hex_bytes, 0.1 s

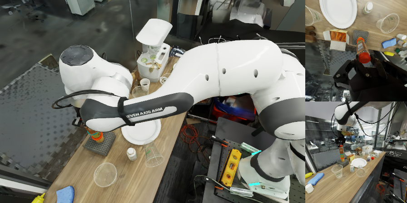R -261 566 311, -27 96 5, -20 0 -98, 44. Camera 835, 0 82 57, 100 0 0

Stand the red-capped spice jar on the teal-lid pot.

800800800800800800F10
